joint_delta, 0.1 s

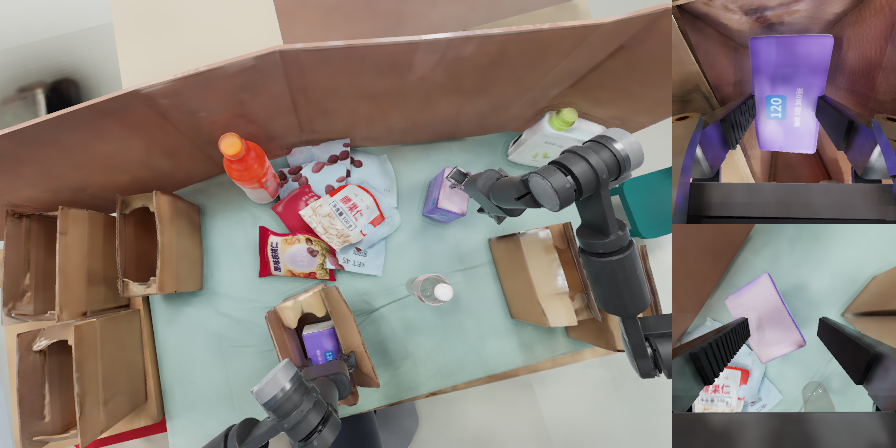R joints -46 64 67 -82 27 110 72, 589 -411 146, 14 -14 -98, -84 -54 -5, 73. L joints 30 105 145 70 -44 -114 -63, 337 -20 103, 0 0 -100, 4 100 0, 59. Camera 526 -94 868, 11 -4 -99, -27 -96 0

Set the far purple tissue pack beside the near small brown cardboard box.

R499496490493506491472502 L500499499501500499497515
